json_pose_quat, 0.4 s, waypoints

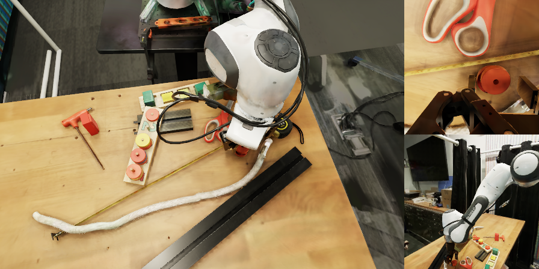R 587 210 26, 0 0 -100, -34 94 0, 51. Camera 864 103 642, -45 0 -89, -2 100 1
{"arm": {"position": [0.587, 0.210, 0.026], "rotation": [0.002, 0.170, -0.985, 0.002], "gripper": 0.051}}

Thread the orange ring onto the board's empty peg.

{"arm": {"rotation": [0.001, 0.169, -0.986, 0.002], "gripper": 0.047}}
